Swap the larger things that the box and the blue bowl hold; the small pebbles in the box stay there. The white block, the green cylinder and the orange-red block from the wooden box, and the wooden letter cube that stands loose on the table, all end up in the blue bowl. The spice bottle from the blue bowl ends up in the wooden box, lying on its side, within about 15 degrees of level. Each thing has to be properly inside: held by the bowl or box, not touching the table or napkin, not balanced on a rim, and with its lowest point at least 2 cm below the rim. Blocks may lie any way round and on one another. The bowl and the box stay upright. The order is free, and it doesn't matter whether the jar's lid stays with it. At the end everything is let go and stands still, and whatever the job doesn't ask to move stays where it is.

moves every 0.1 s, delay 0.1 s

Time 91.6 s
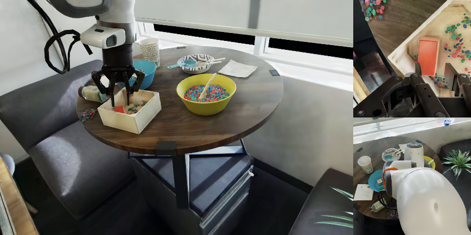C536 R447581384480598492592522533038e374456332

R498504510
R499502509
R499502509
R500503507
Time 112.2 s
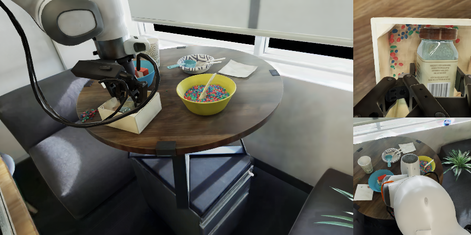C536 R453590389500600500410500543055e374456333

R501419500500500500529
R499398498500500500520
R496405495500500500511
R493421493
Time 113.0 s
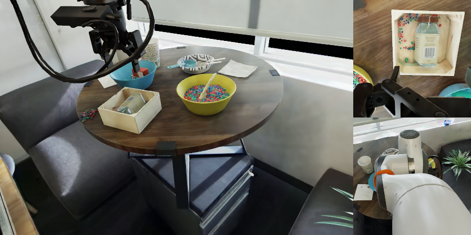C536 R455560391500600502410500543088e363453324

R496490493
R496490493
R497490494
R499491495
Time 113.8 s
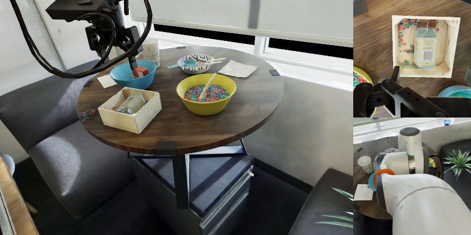C536 R453557390499600500410500543088e361453323

R500502500
R500503500
R500503500
R500503500
R500502500
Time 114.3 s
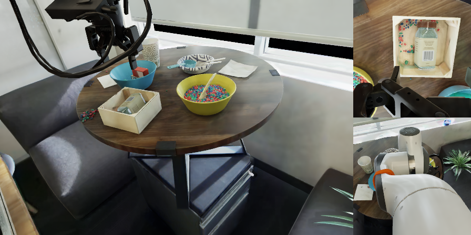C536 R453557389500600500410500543088e361453323

R500502500
hold
hold
hold
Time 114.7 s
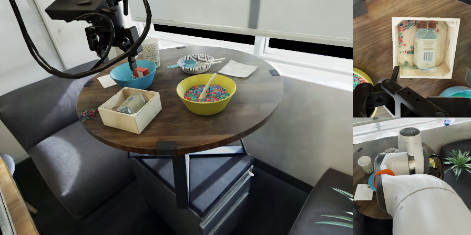C536 R453558389499600499410500543088e361453323

hold
hold
hold
hold
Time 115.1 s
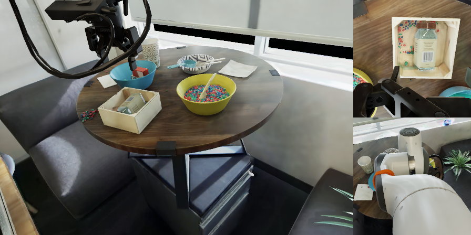C536 R453558389499600499410500543088e361453323

hold
hold
hold
hold
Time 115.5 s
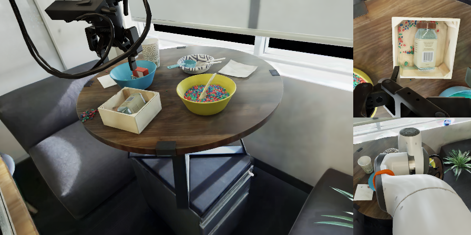C536 R453558389499600499410500543088e361453323

done
